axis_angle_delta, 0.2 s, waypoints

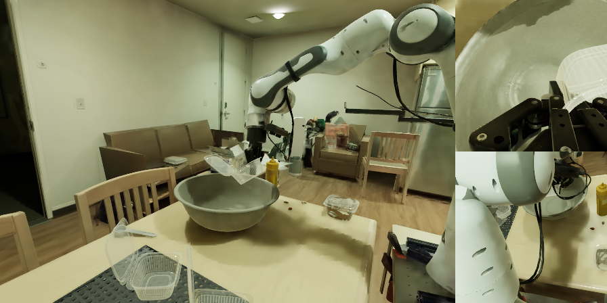R 606 -1 190, -9 28 -96, -1 96 28, 3. Camera 229 747 463, 54 -81 -23, -83 -56 2

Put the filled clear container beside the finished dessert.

position: -9.0 -3.1 3.0; rotation: -0.06 0.03 1.00 27.8; gripper: 0.0
